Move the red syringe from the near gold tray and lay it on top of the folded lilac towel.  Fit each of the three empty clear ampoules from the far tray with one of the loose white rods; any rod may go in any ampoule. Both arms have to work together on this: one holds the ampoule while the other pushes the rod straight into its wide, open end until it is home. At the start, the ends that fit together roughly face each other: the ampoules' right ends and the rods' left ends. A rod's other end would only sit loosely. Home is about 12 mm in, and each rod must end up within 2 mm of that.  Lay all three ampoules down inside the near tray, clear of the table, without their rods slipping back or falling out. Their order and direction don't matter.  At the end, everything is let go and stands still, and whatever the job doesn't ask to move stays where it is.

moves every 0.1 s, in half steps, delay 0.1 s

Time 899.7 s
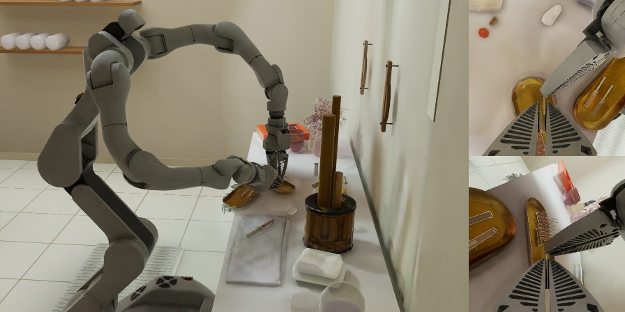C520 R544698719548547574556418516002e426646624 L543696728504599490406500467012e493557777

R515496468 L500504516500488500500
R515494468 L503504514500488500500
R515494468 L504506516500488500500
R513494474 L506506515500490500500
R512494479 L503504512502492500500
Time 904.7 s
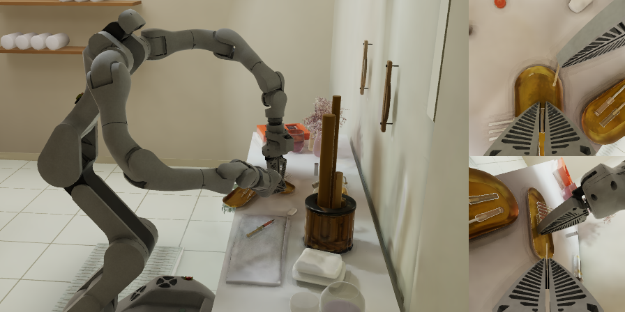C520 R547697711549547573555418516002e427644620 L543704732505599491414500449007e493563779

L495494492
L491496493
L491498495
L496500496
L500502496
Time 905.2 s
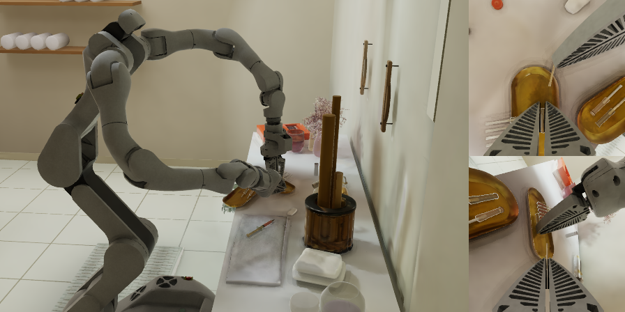C520 R547697711549547573555418516002e427644620 L541703731505599491414500449007e493563780

L500502496500498500514
L500500496500498500507
hold
hold
hold
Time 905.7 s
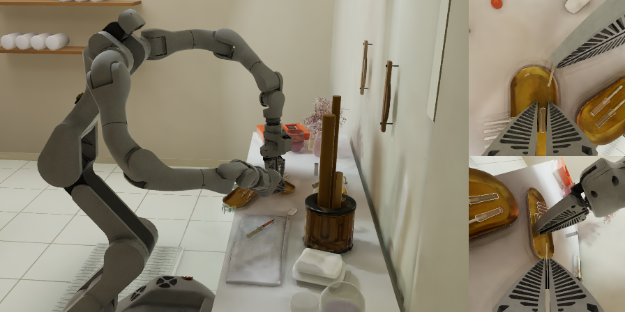C520 R547697711549547573555418516002e427644620 L541704731505599491414500449014e493563780

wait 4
L498500504
L497500508
L495500511
L495500513
L495498513
L497498512
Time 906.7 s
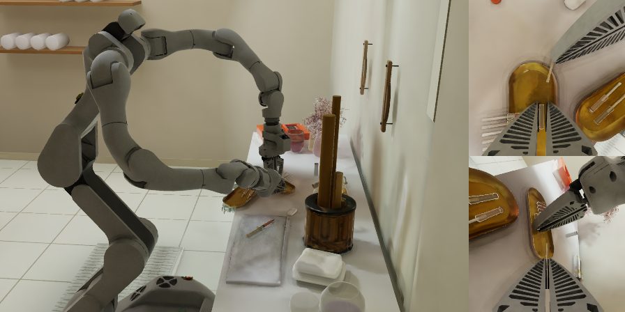C520 R547697711549547573555418516002e427644620 L539704733505600491415499448013e492563782

L499498508
L501498508
L501498510
L499500510
L499500510
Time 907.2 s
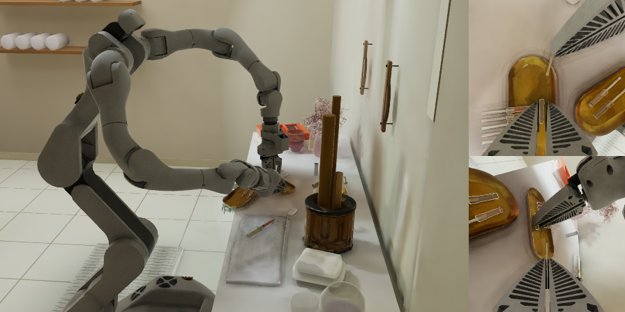C520 R547697711549547573555418516002e427644620 L538704735504600491415499448013e492563784

L501498510
L503498508
L504498504
L504498502
L504498502
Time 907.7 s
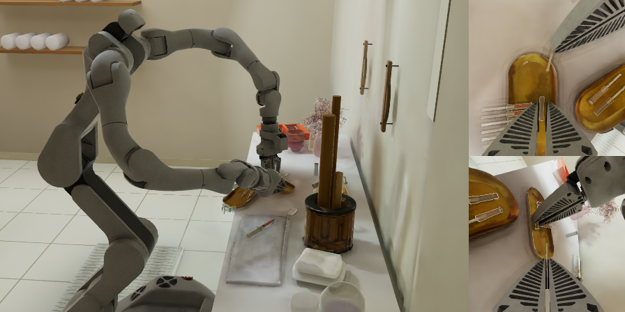C520 R547697711549547573555418516002e427644620 L538704736505600491415499448013e491563785

L504500502
hold
hold
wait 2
L500500500500500500495
L500500500500500500495
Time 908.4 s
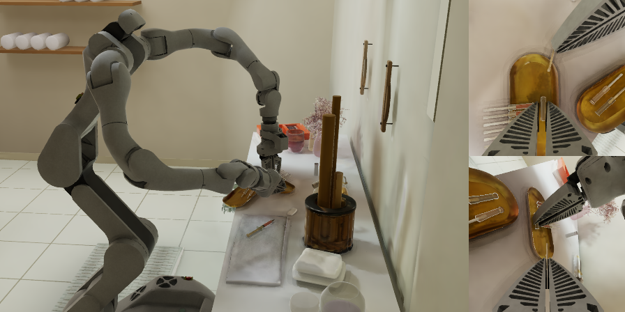C520 R547697711549547573555418516002e427644620 L538704736505599491414500448010e491563785

L500500500500500500495
L500500500500500500495
L500500500500500500495
L500500500500500500495
L500500500500500500495
L500490500500500500504
L500482500
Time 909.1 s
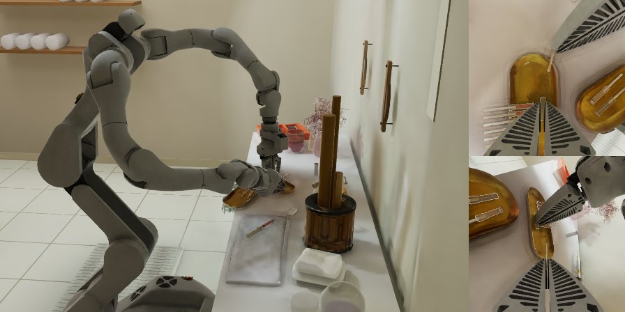C520 R547697711549547573555418516002e427644620 L538703736506599491414500448007e491562785

R500500502 L501472492500514500500
R498500504 L504468483500524502500
R499500506 L508470481500522500500
R499500506 L512482479500516498500
R497500506 L510492479500514500500
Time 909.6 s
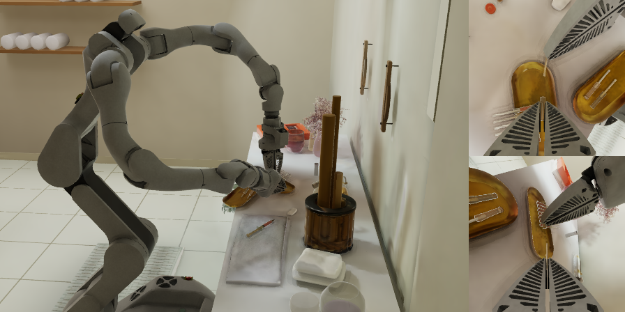C520 R547697711549547573555418515002e427644620 L539698734504600491408500460007e491558783

R497500506 L508498479500512500500
R497502506 L510498485500510500500
R497502506 L507498487500508500500
R497502506 L507498487500506500500
R497502506 L507498487500506500500
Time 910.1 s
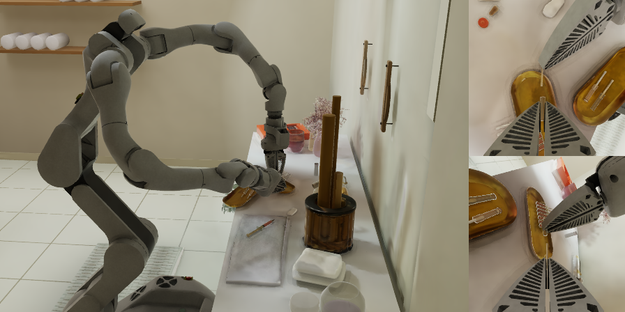C520 R547697712550547573555418515002e427644621 L541697730503600491405500469007e492557779

R497502506 L507498489500508500500
R496504504 L505498491
R496502504 L504500496
R498502502
hold
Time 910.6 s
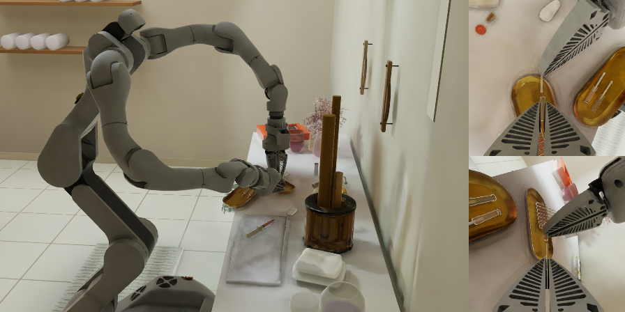C520 R547697713549547573555418515002e427645621 L542697728502600490404500472007e493557777

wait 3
R498500504
R495502509
R495500513
R495500513
R497498508
R498500504
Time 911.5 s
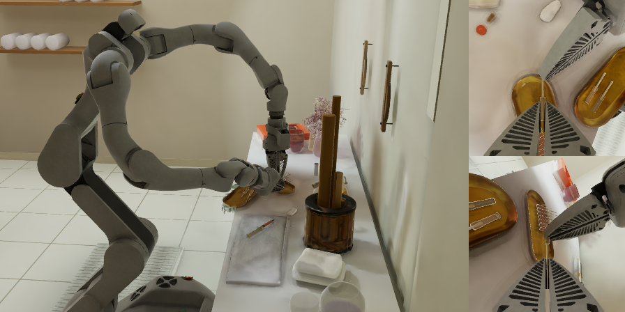C520 R546697715549547573555418516002e427645622 L542697728503600491404500472007e493557777

hold
hold
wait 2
R498500504
R497500508
R497498508
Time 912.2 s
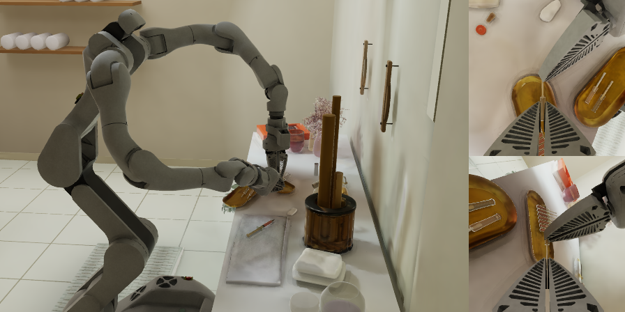C520 R546697716549547573555418516002e426645622 L542697728502600491404500472007e493557777

R497498510
R497500512
R495500513
R495498511
R497498506
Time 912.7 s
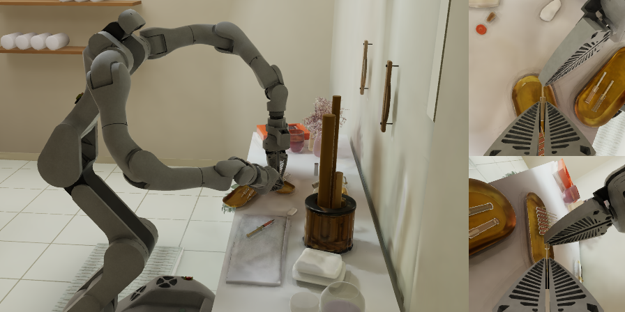C520 R545697718549547573555418516002e426646623 L542697729503600491404500472007e493557777

R498498504
R498498504
R498498502
R498498502
R496498502
R498498502
R498498502
L498498498500500500514
L500498498500500500514
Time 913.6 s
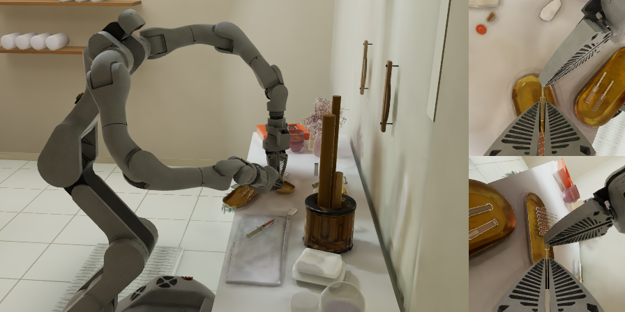C520 R545697718549547573555418516002e426646623 L542697729503600491404500472008e493557777

L500500500500500500510
hold
hold
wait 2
R506502481
R510502461
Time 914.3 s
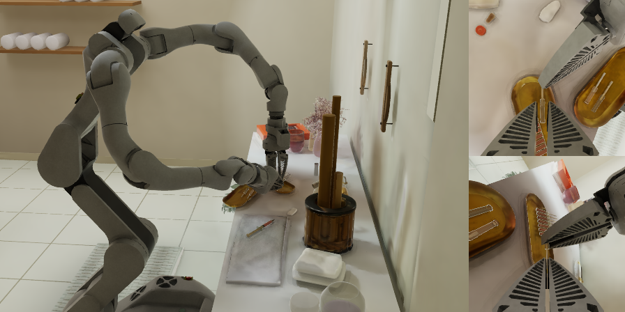C520 R544698718548547574555418516002e425645622 L542697728502600491404500472019e493557777

R508496443498506502500
R503486437498510504500
R467494457497518512500 L497478506500500500540
R443500476496526517500 L495458515500500500540
R429504493496530519500 L490446515500500500524
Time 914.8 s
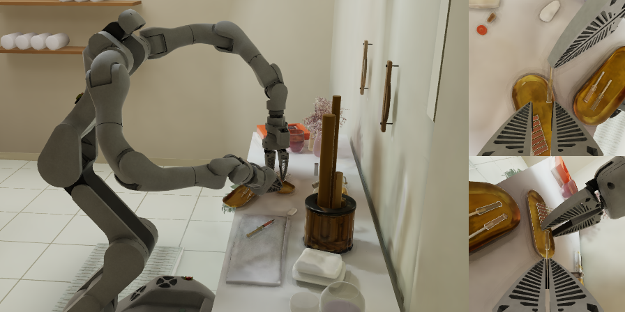C520 R539695709553551568562422511002e417646618 L542694730502600491404500472055e492554779

R429504495496532521500 L488444515500500500505
R429502497496532521500 L481446512
R432498501498532518500 L477448512
R430500505498530520500 L475448513e476474539
R430500505498530520500 L479450514e476474537
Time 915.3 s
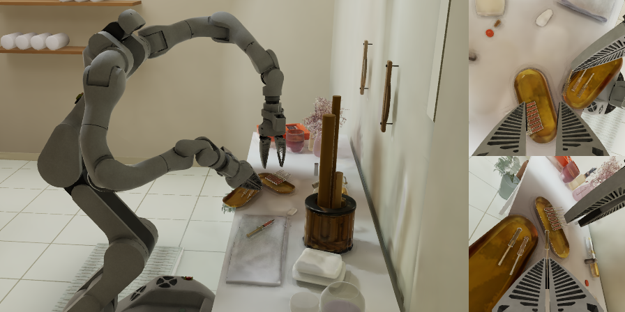C520 R521696709558563551575434496002e398649623 L537681733502600491404499472059e488547785

R462496502499520512500 L487470509
R468496501501516510500 L496486504
R466500498499518510500 L498496500
R462500502499518510500e472506539
R476498499499514508500
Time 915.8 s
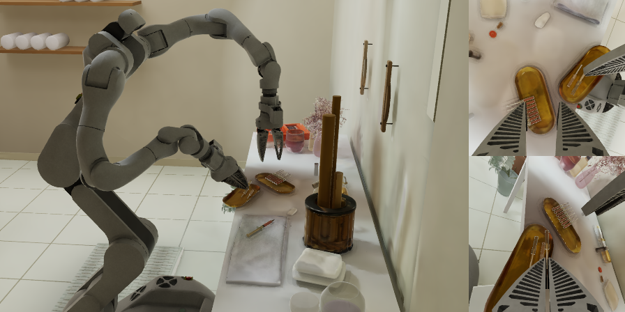C520 R511696710559570541580442485002e391650630 L536677734503600491404500472059e485544788

R480504500501512508500
R486506497501512506500 Le497488494
R486508497499512506500 Le497486492
R490506497498510504500 L505494493
R494506497500508504500
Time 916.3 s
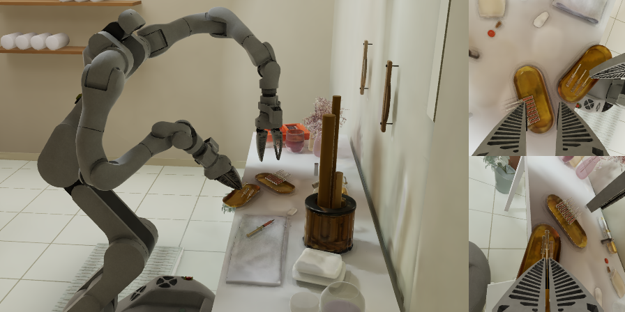C520 R506697711558573536581446478002e388651636 L535677734502600491404500473059e485543788

R493508495500508504500
R491508495498508504500
R492508497498506504500
R496506496500506502500
R501504494
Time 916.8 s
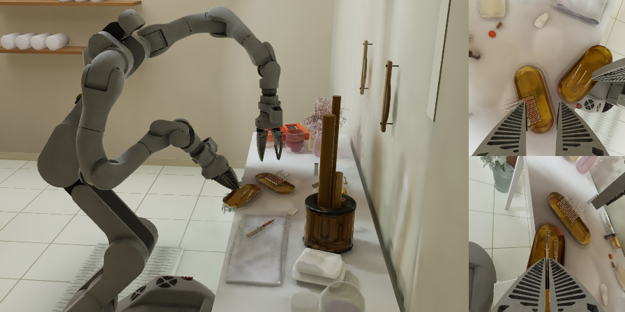C520 R504698711557575533582448475002e387651639 L535677734502600491404500472059e485543787

R501502494e509500493
R503502494e511502493
R509498491
R509496493
R507498493
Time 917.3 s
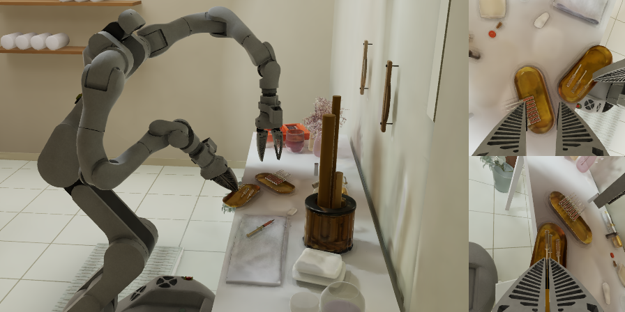C520 R503699711557575533582449474002e387651638 L535677734502600491404500472059e485543787

R505498493
R504498496
R502500498
hold
hold
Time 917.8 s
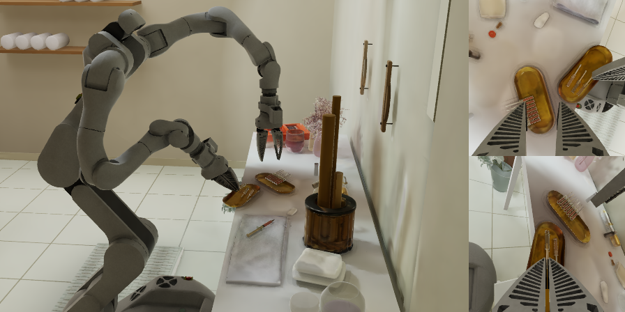C520 R504698710558575532582448474002e388651638 L535677734502600491404500472059e485543787

hold
R500506500
R500510500
R496516500
R496516500
R494516503
R494514503
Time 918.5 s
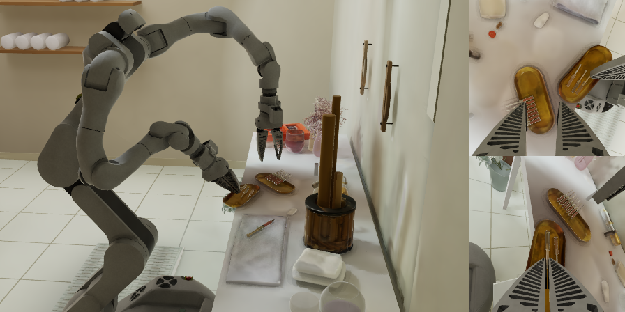C520 R504700710558575532581448473002e387651638 L535677734502600491404500472059e485543787

R494512503
R496508502498498502514e506500495
R496506502498498502510e506500495
R496504502500498502506
R494504503
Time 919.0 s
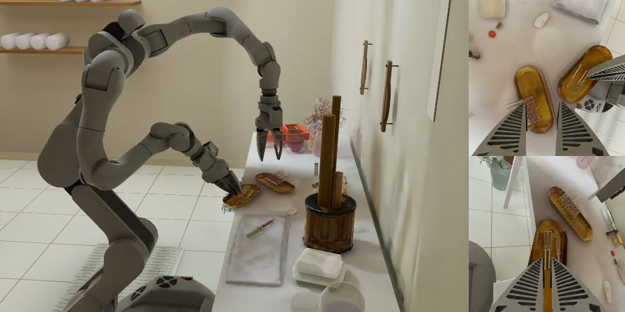C520 R504702710558575532582448474012e388651637 L535677734502600491404500472059e485543787

R496502502
hold
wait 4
R498484498
R498468496
R498450480506494497540
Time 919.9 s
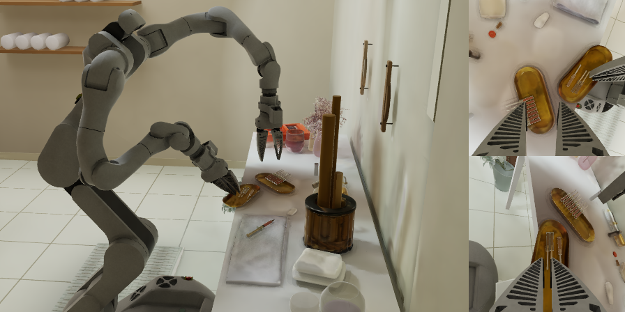C520 R503699710557576533582449475012e388651635 L535677734502600491404500472059e485543787

R493440471512488499540
R488438461512484501531
R482442466512482501512
R482442466510482501505
R480442466510482501500e501472430
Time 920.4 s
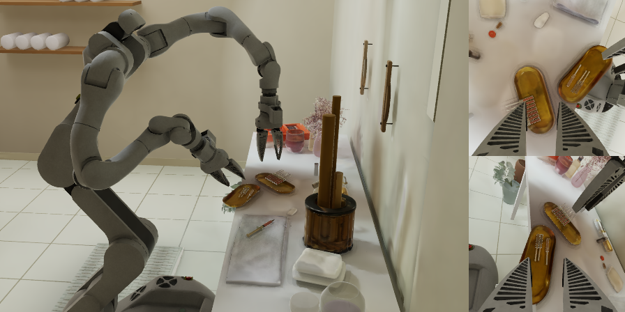C520 R501683701551571548585452479060e388648623 L535677734502600491404500472059e485543787

R488466481506488499500e501480452
R495494492
hold
hold
hold
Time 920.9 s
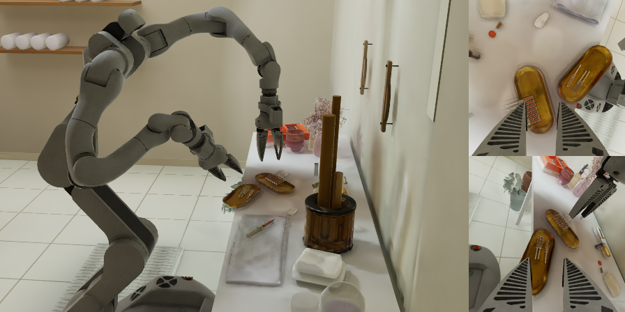C520 R499679699548570552587453483060e388645616 L535677734502600491404500472059e485543787

hold
hold
hold
hold
hold
hold
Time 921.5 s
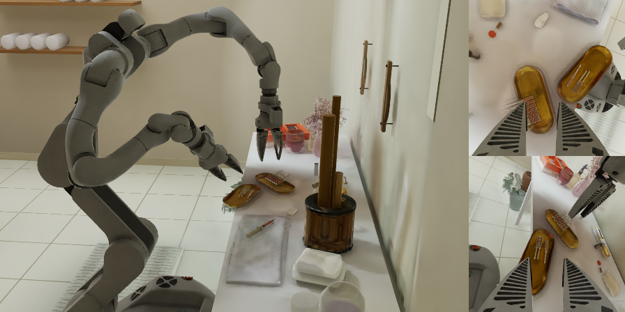C520 R500679699549570552586453483060e388645616 L535677734502600491404500472059e485543787

hold
hold
hold
hold
hold
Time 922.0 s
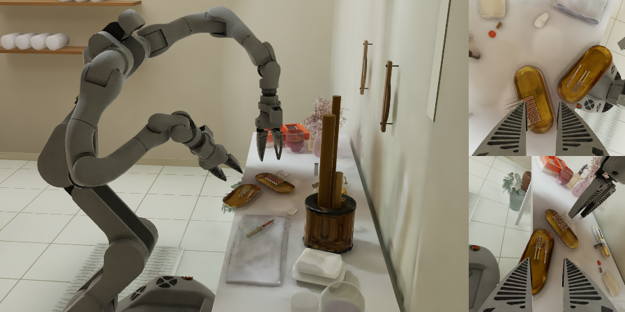C520 R500679699549570552586453483060e388645616 L535677734502600491404500472059e485543787

hold
hold
hold
hold
hold
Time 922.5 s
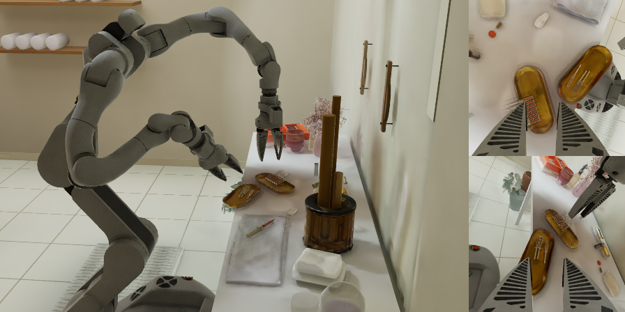C520 R500679699549570552586453483060e388645616 L535677734502600491404500472059e485543787

done
